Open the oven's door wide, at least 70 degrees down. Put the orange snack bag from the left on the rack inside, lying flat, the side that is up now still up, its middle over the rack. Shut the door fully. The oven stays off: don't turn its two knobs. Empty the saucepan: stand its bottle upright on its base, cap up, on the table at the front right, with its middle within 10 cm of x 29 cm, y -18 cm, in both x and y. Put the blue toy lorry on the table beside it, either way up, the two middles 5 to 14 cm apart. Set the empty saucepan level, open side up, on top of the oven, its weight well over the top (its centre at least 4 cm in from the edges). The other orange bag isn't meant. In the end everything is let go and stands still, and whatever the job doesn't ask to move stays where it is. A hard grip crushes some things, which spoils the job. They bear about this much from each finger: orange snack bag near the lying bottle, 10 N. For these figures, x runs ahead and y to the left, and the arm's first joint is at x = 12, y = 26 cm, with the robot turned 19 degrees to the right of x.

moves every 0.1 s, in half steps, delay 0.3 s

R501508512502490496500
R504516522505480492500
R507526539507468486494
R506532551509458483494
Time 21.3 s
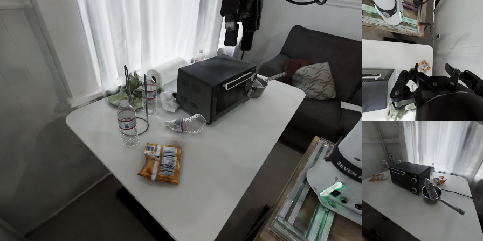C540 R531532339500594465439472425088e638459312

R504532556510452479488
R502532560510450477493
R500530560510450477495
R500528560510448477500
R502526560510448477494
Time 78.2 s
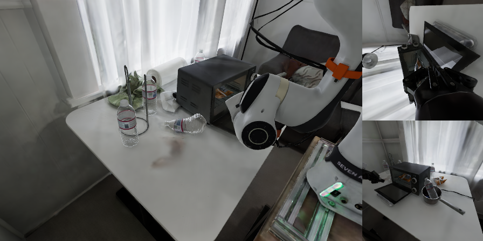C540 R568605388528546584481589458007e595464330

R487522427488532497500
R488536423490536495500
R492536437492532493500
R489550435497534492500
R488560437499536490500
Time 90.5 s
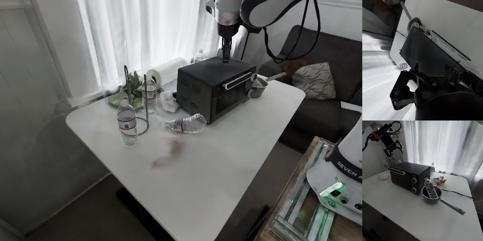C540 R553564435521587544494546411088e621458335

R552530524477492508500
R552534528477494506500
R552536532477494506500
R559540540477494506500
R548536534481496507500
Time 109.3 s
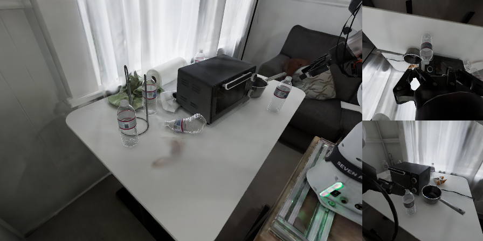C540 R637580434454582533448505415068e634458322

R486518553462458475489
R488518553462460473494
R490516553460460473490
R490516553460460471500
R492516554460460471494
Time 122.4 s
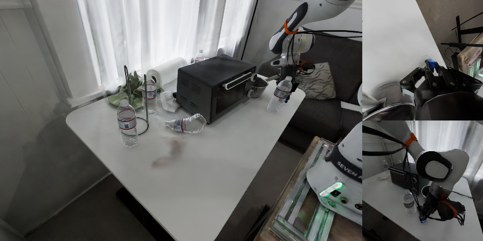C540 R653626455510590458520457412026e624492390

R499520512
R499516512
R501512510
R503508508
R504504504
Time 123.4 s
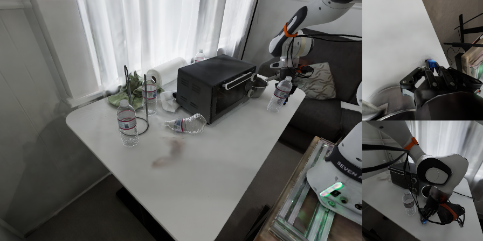C540 R653630457508591460521459411026e626494391

hold
hold
hold
hold
hold
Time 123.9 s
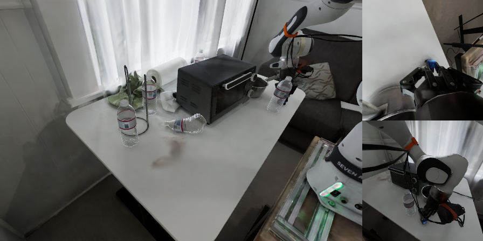C540 R653630457509591460521459411026e626494391

R498498500500500500520
R498498500500500500520
R498498500500500500520
R498498500500500500512
hold
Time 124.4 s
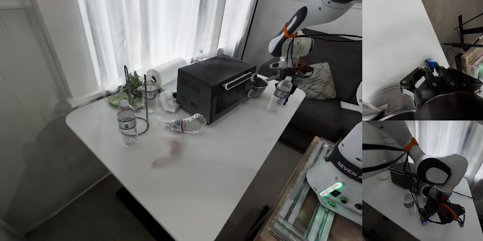C540 R653630457509591460520459411034e626494391

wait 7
R499476508
R497454518
R494428524
R494408524
R490386523
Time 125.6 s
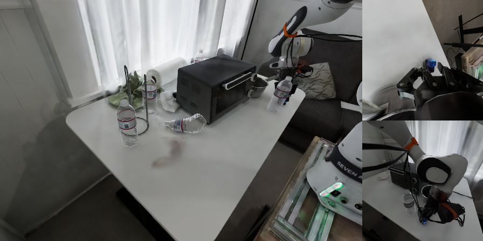C540 R653629458509592461520460411046e626493391

R486372523
R469396534502500500500
R453426545506498502500
R442458548508498503500
R434482551508500503500
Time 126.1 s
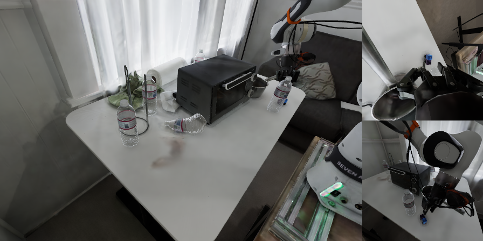C540 R650610465509592462520461410046e625490388

R428494557508500505500
R429500561508502505500
R429504567508502507500
R427508571510502507500
R427508571509502509500
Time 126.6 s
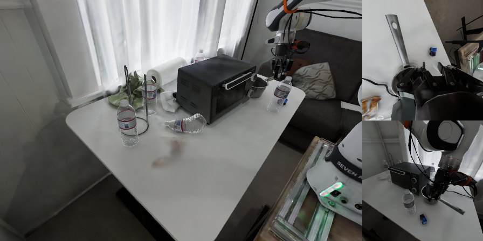C540 R639604475510594469522467408046e622489387

R425508573509502509500
R424508577509502509500
R426508575509504509500
R429510571509504509500
R435510564508502507500
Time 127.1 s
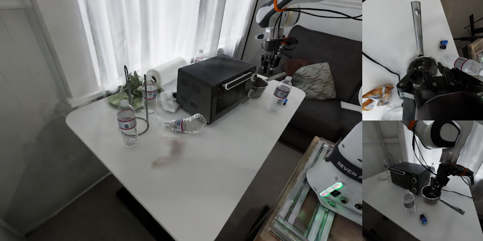C540 R627603487508597476523474406046e619494391

R444510554506502506500
R453508545504502506500
R461508537501502508500
R470508526501502508500
R474512520499502508500
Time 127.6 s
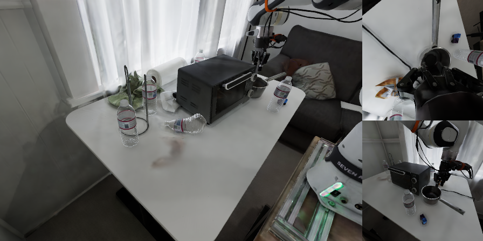C540 R616603497507598482523481404046e617500394

R477516516500502506500
R477518514500502506500
R475518514500502506500
R475518514500502506500
R477518514500502506500
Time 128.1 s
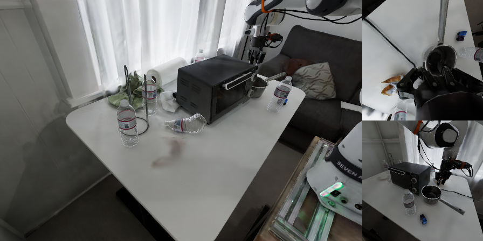C540 R614603501507599484522483404046e616504396

R479516511500502506500
R483512509499500508500
R486510505497500508500
R488508505497500508500
R488508503498500506500
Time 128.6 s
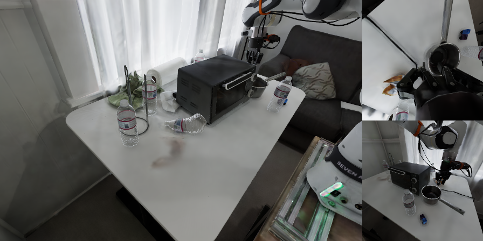C540 R612605503507599485522484404046e615506397

R490508501498500506500
R492508501498500506500
R496506500
hold
hold
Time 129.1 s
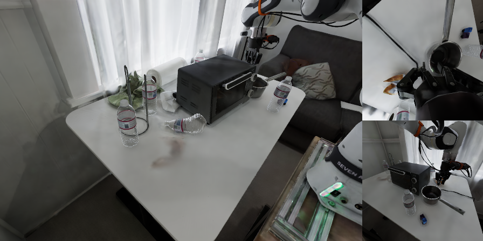C540 R610606503505599484522484404046e615508397

R504498500
R502498500
hold
hold
hold
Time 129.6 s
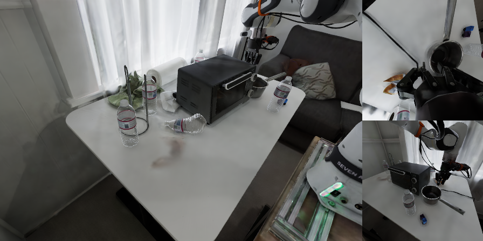C540 R610606503504599484522484404046e615509398

hold
R500522494
R503542490500502500500
R503544490
R503550492
R502546494
R502542494
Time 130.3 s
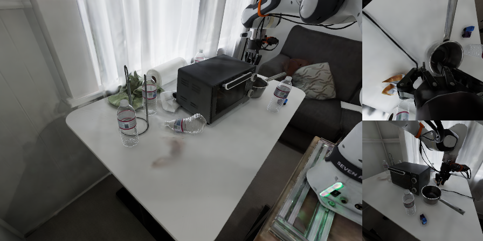C540 R610609502504598483523482404046e615510398

R502532496
R502526496
R500522496
R500522496
R500524496
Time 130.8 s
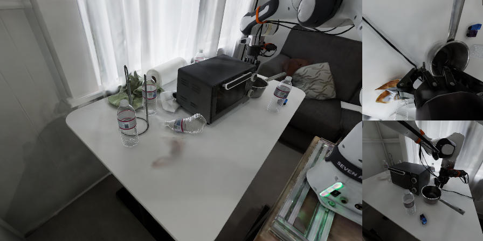C540 R611616501504598482522482404046e615512399

R500524496
R502522496
R500516498
R500510498
R500506500
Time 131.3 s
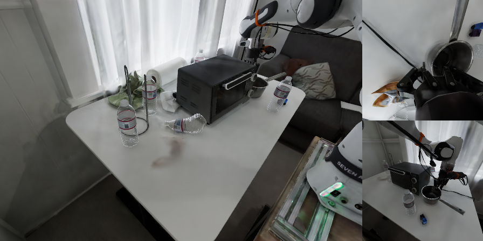C540 R611620501504598482522482404046e615513399

hold
hold
hold
hold
R500500496
R500496494
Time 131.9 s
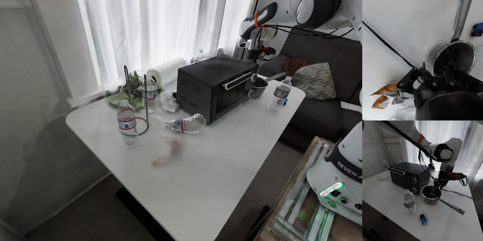C540 R611621501504599483522483404046e615513400

R500492494
R500490496
R500490496
R500494498
hold
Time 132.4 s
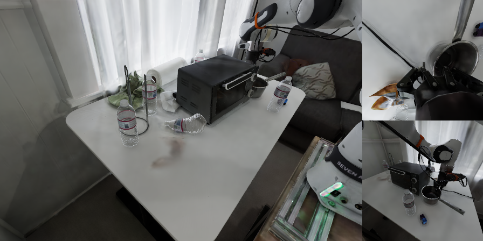C540 R611622501504599484522484404046e615512399

hold
hold
hold
hold
hold
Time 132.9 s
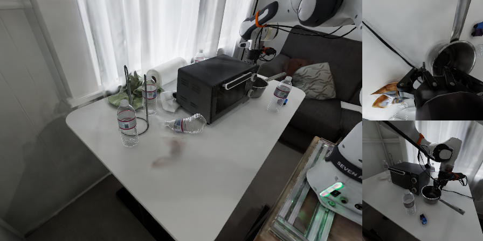C540 R611621500503599484522484404046e615511399

R500502502500502500460
R500502502500502500460
R500502502500502500460
R500502502500502500468
R500502502500502500477
R498502502500502500488
hold
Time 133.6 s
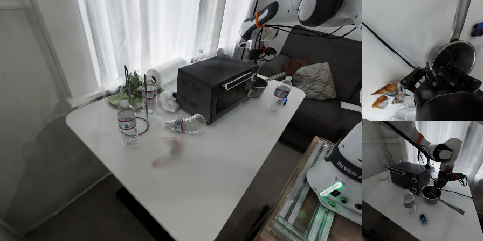C540 R611621500503599484522484404013e615511399

hold
hold
hold
hold
hold
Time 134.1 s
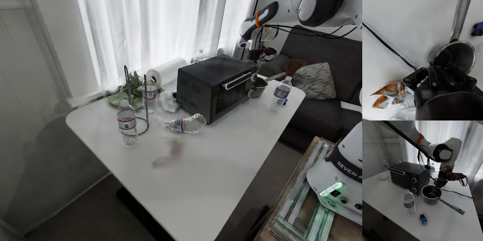C540 R611621500503599484521484404005e615511399

hold
R498478502
R498454502
R498426502
R502402500
R504366496
R507340492
R509320491
R513358489
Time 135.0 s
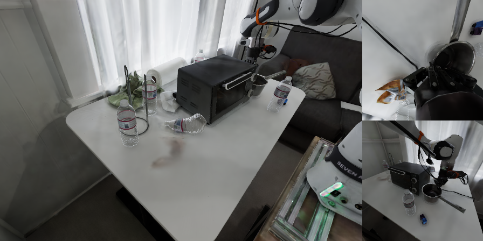C540 R610614502502599485521485403005e616509398

R515358487
R517356487
R519342487498498494496
R515326489498498494496
R513316489500498494496
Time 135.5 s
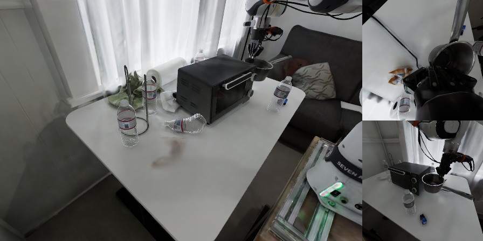C540 R609590502501599485521485403005e616501394

R487338479501500492496
R462362469501500492496
R441410460499500492496
R425446453499500490496
R433468453499500490496
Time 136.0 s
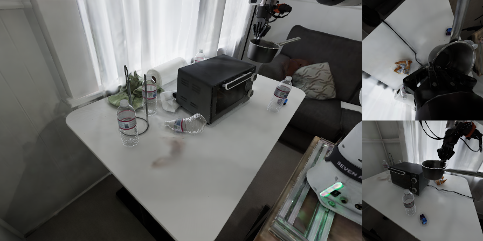C540 R606564500499599485521485403005e616496392

R435480449499500490496
R440484446499498490496
R451482450501500490496
R447480450503500490496
R445480450505500490496
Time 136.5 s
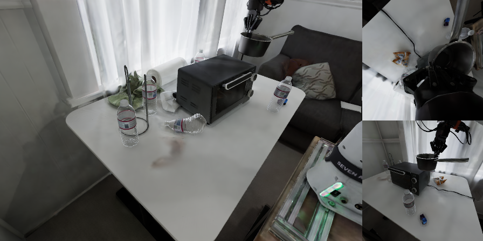C540 R589560494500599483521484404005e611493388

R451478452505498492496
R447480450505498490496
R445480450505500490496
R451480454505500490496
R447482454505500490496
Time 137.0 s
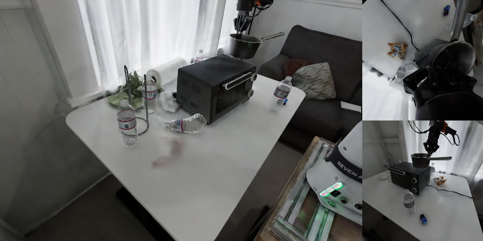C540 R574561488500598483522483404005e607489385

R445482454505498492496
R453482457505498492496
R449482456505500492496
R445482456505500492496
R451480460507500490496
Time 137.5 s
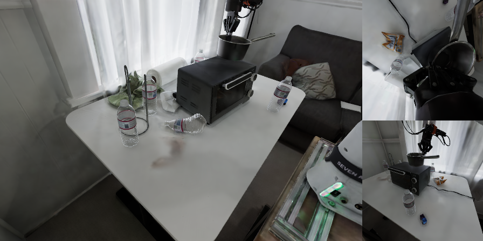C540 R559562481500598482522482404005e602488381

R449484460507500492496
R453486462507500492496
R464486467507500492496
R484498477507498492496
R499508486507498492496
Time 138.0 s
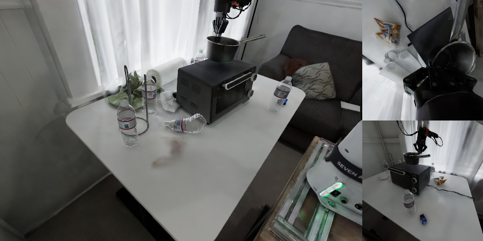C540 R545562474500598482521482404005e598487379

R511514491507500492496
R518514495507500492496
R520510495507500492496
R520504497507498492496
R518500497505498492496
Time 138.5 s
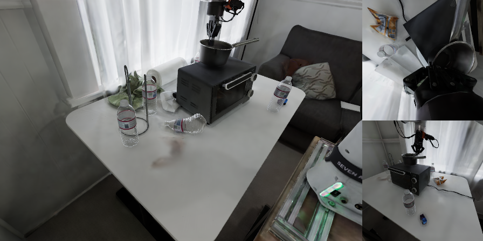C540 R540567471500598482521482404005e596487378

R518498497505498492496
R518504497505498492496
R518506497505498492496
R518506497505498492496
R518506497505498492496
R518506497505498492496
R518506497505498492496
R518506497505498492496
R518504497504498494496
R516504497
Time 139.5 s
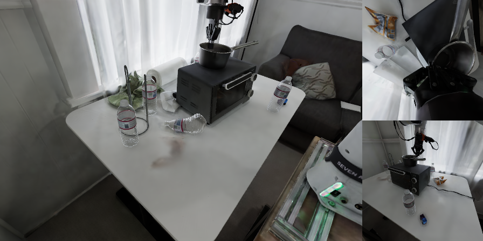C540 R540569471501598483521483404005e596487378

R514504497
R510504499
R506504498
R504502500
hold
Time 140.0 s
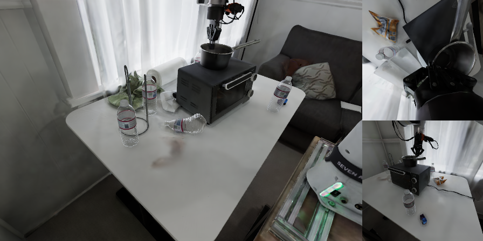C540 R541569471503599485521485404005e596485377

hold
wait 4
R500502500498500500536
R500502500498500500536
R500502500498500500533
R492494501500498502524
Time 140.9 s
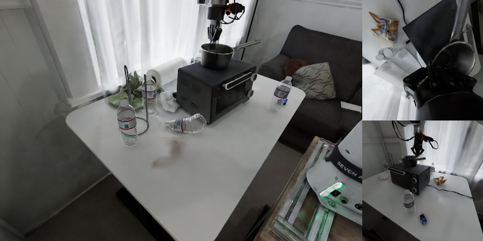C540 R542569471504599485521485403007e596485376

R486488503500498502514
R486486503502498502505
R488488503
R492490503
R496494502
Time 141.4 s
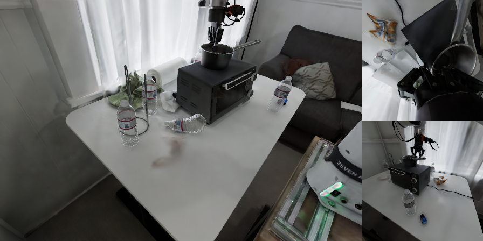C540 R543571470504599484521484404040e596485377

hold
hold
hold
hold
R500478504
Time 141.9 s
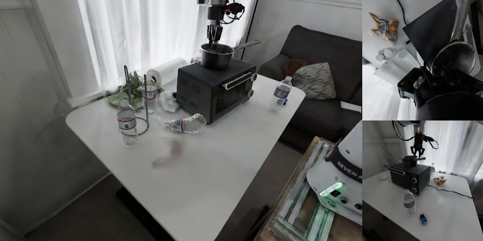C540 R542569471504599485521484403040e596485376

R499454508
R499422514
R497402520
R496404522
R496416524
R496452522
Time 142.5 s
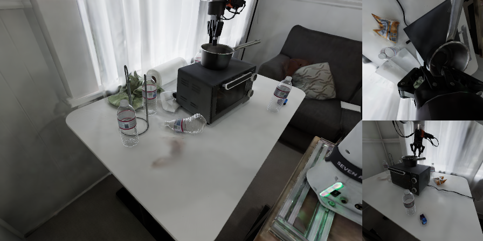C540 R542561471504599484522484404040e596486377

R495482520
R495504516
R495510512
R497508510
R497504508
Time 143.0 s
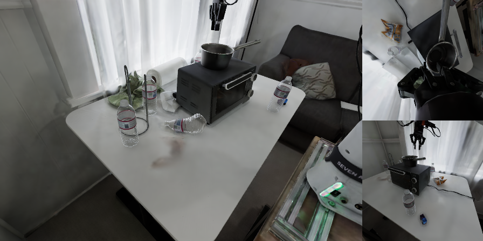C540 R542549473504599485522484404040e596487378

R500502506
hold
hold
hold
hold
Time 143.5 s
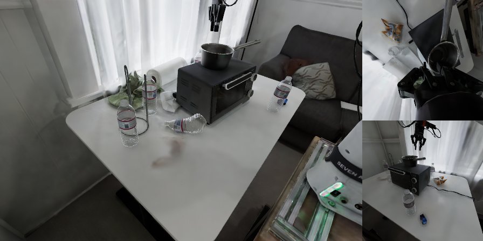C540 R541550474504599485522484404040e595489379

hold
hold
hold
hold
hold
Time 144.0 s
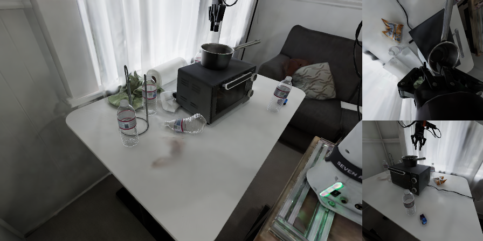C540 R541550474504599485522484404040e595489380

hold
hold
hold
hold
hold
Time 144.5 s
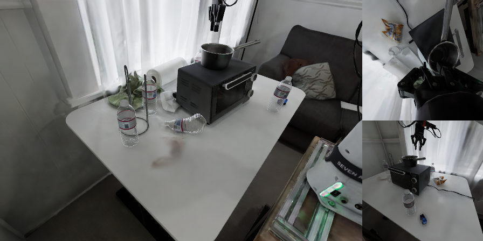C540 R541550474504599485521484404040e595489380

hold
hold
hold
hold
hold
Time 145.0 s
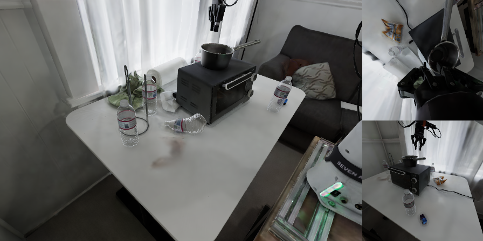C540 R541550474504599485521484404040e595489380

done
